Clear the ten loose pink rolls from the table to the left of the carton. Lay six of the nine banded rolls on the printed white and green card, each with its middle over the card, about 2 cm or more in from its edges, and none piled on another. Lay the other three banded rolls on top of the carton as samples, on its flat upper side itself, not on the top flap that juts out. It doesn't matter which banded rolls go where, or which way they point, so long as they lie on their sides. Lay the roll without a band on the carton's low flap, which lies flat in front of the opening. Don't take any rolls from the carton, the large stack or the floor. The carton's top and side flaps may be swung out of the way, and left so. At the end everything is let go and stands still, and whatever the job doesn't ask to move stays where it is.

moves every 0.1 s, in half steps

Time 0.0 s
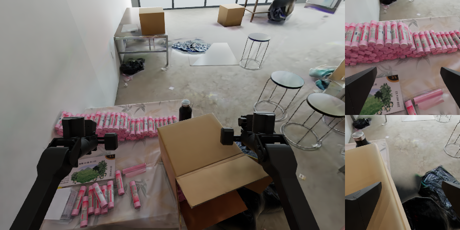C545 R566629353502560580600501498086 L422634353500564577600500500087

L495518495495496497500
L487566478478484488500
L475626452457470481500
L466666419441454473500
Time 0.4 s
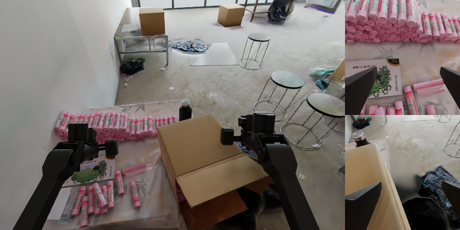C545 R566629353502560580600501498086 L419651346497578563599492515086

L464680390433444473500
L470668371432440477500
L478642367438444483500
L486602383449452489500
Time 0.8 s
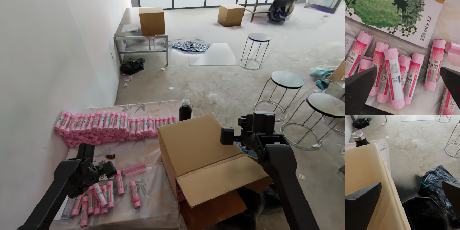C545 R566629353502560580600501498086 L414681321493598520583495556086

L492558424468470494500
L498522468488488497500
L500504494
hold
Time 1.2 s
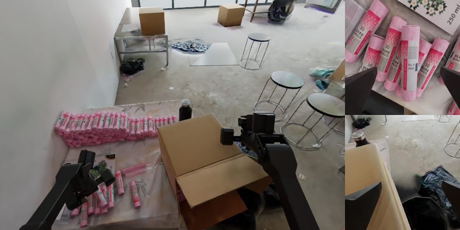C545 R566629353502560580600501498086 L413686314492599510577500564086

hold
hold
L501508504500500500460
L502514507500502500460
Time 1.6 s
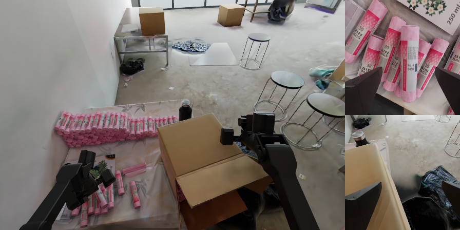C545 R566629353502560580600501498086 L413687314492599510577499563061

L501520504500502502472
L500522502500500500494
L500516500500500500509
L500514502
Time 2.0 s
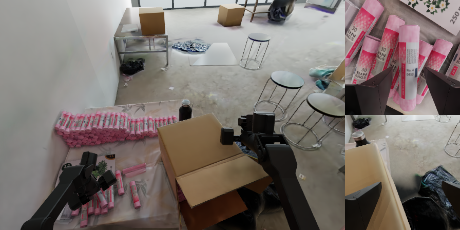C545 R566629353502560580600501498086 L413691315492599510578499563042

L500514502
L500516500
L500514500
L500510500
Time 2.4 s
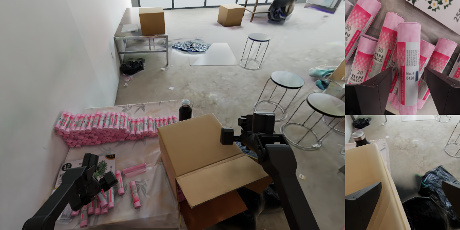C545 R566629353502560580600501498086 L413693315493599510578499563042

L500504500498500500472
L500500500500500500472
L500500502500500500485
L500500500500498500494
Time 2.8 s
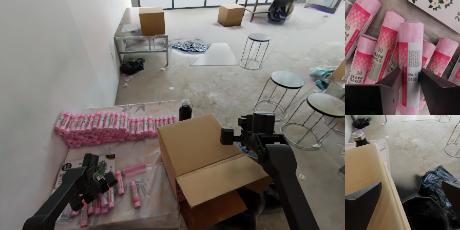C545 R566629353502560580600501498086 L413694315493599510578500563021

L500498502500500500494
L500500500500500500494
L500488500500500500504
L500478498
L500470500
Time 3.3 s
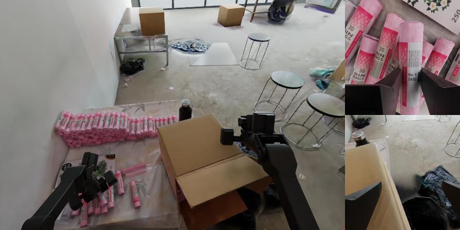C545 R566629353502560580600501498086 L413691315493599510578500563021

L499470498
L500482500
L500494500
hold
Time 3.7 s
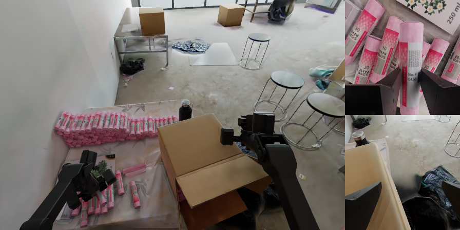C545 R566629353502560580600501498086 L413688315493599510578500563021

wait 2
L495500505500502502500
L483496520501506504500
L467494541501514511500
L449492557500520516500
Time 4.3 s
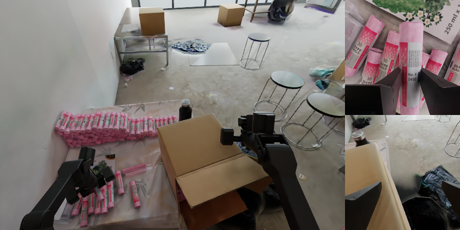C545 R566629353502560580600501498086 L409687320489599510582503558021

L434494566497524520500
L420498573495528521500
L409504576492530523500
L404508573490530524500
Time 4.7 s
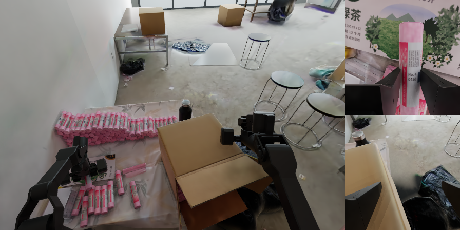C545 R566629353502560580600501498086 L392688334477597510590518540021

L404512563486528521500
L408516553487524519500
L418518541487520517500
L437516530488516514500
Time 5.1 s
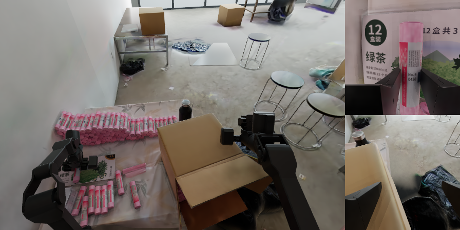C545 R566629353502560580600501498086 L375692344466594506592532523021

L461510517492510506500
L486504507
hold
hold
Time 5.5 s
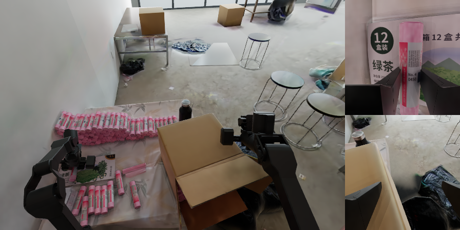C545 R566629353502560580600501498086 L371692346465594505592534519021

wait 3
L494506500
L487512501
L490512500
L492512500
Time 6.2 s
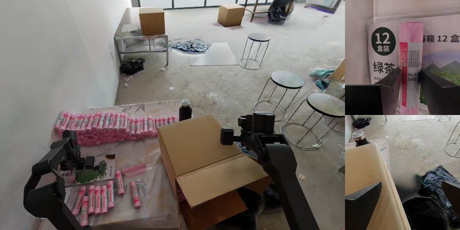C545 R566629353501560580600501498086 L370694346465593505592534520021

L496514499
L496512499
L498508500500500500514
L500504500500500500512
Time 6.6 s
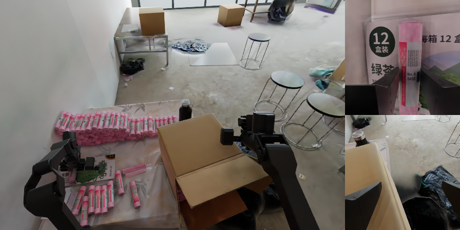C545 R566629353501560580600501498086 L369696346465593505592534520030

L500500500500500500507
hold
hold
hold
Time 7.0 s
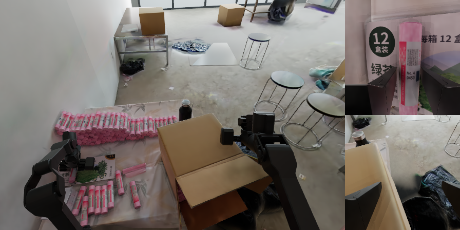C545 R566629353501560580600501498086 L369696345465593505592534520032

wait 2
L504490501
L508478502
L508474502
L508476502502500500512
